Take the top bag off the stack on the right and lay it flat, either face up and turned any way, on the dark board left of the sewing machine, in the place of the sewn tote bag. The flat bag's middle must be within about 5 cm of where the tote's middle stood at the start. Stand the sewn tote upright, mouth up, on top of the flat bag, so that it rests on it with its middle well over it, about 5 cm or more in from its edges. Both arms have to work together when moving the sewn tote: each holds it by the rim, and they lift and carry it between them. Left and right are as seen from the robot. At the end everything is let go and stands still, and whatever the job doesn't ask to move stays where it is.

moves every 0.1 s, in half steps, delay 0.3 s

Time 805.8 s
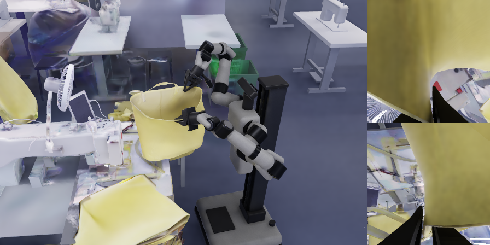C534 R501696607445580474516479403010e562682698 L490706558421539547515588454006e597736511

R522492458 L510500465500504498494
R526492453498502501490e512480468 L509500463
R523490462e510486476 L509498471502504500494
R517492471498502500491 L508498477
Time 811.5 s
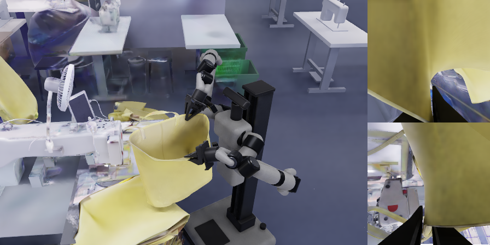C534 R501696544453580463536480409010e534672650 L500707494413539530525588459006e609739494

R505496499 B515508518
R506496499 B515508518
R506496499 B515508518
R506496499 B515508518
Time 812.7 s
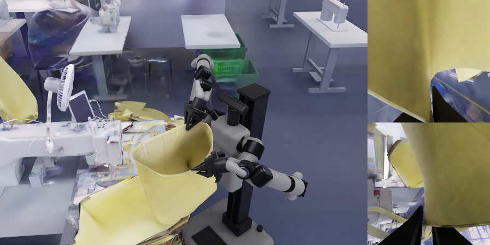C534 R502696525457580458546480414010e522672634 L507707475410539520530588462006e614739488

R506496499 B514508519
R506496499 B514508518
R506496499 B515508518
R506496499 B511505513
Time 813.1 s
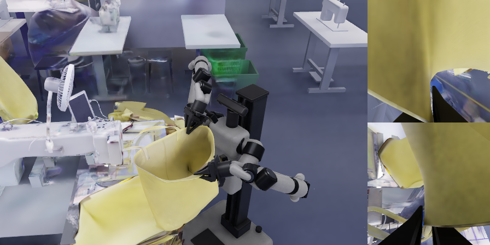C534 R502696519459580456550480416010e519672629 L509707469409539516531588463006e616739486

R506496499 B508503507
R506496500
R506496500
R506496500
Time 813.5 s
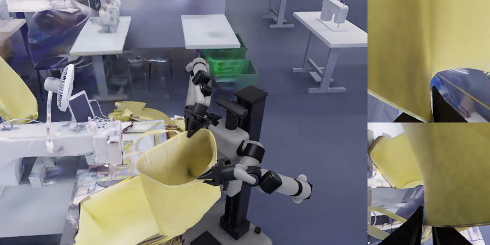C534 R503696514460580455552480417010e516672624 L512707464409539513532588464006e618739485

R506496500
R482496490 L480500493501498498494
R460496482500494500490 L462500483501494498494
R438498474498492499490 L444502479501492498494
R432502471500492497491 L441506476498492499494
R440502472500492497491 L447502479498494499494
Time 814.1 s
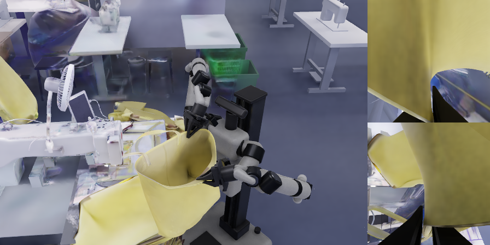C534 R499695512460579454554480418010e514672622 L509706462408538512532588466006e616737484

R437502475500492497491e451512471 L445502482498494499494
R432502478500492497491e447516473 L438502484498494499494
R430504480500494497490 L436504485
R432504484 L434504488498496496494
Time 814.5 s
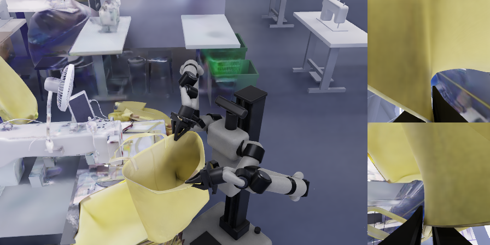C534 R486695507462579452558480421010e507673616 L498706458408538508534588468006e611731481

R429504487500496497490 L428504491
R428504491 L429504494
R429506494e454524477 L427506496
R429506497e454526477 L425506499
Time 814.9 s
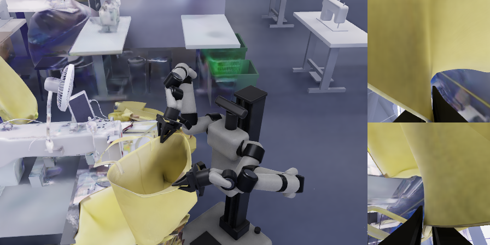C534 R472695504464579451560479423010e498676611 L485706455408539505536588469006e603724479

R428508499 L425508502
R431510501 L424512503
R431510501 L422514502
R446512501 L441516502
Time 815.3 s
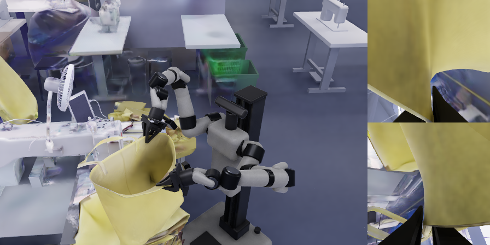C534 R458694503465579450560478423010e491680607 L471705455408539505536587467006e592716479

R448514506e470524482 L441518505
R447512507503500500490e470526482 L439516506500500500494
R462514507 L452518507
R472518508503502500490 L461522506501502498494
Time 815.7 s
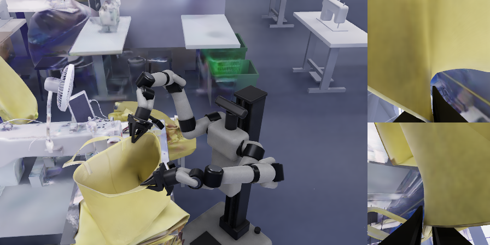C534 R446695504465579450560478423010e487683603 L459705455408539505536587467006e582711479

R474516509 L462522507
R472516511 L462520507500502497494
R481524507503500497490 L472524508
R492526503 L482524506
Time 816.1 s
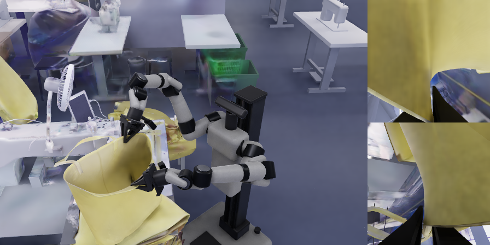C534 R438696506463579451559479422010e483686602 L450707457408539506535588467006e574710480

R496524502e484518507 L489526504
R497520500e484518507 L490520502
R499520502 L493520502
R502518501 L495520503
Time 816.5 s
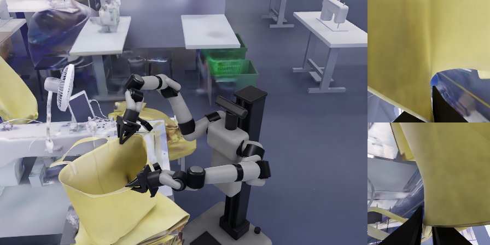C534 R435699507463579452558479421010e481688602 L447710458408539507535588467006e571710480

R503520500 L497522503
R504520498 L499522502
R504514498 L500512500
R504506498 L498504499
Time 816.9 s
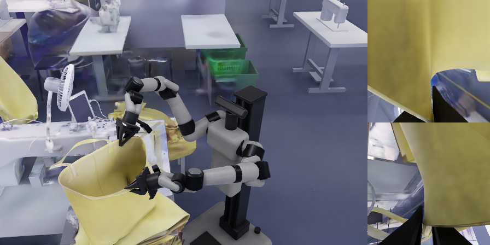C534 R434702507463580452558479421010e479690603 L446713458408539507535588468006e570711480

R504504498
R504504498
R504504498
R504504498
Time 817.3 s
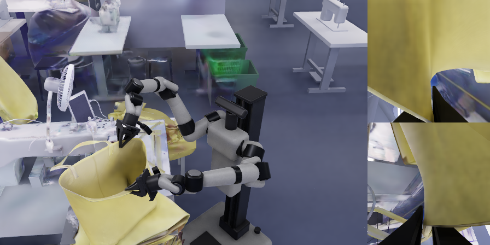C534 R434703507463580452558479421010e479691604 L446714458408539507535588468006e571712480

R504504498
R504504498
R504504498500498500540 L499502502500502500540
R504504498500498500540 L499502502500502500540
R497508503503502500540 L500502503500502500540
R489510507503504500521 L500502506500502500524
R490508505503504500508 L500502506500502500511
R493504502 L499500504
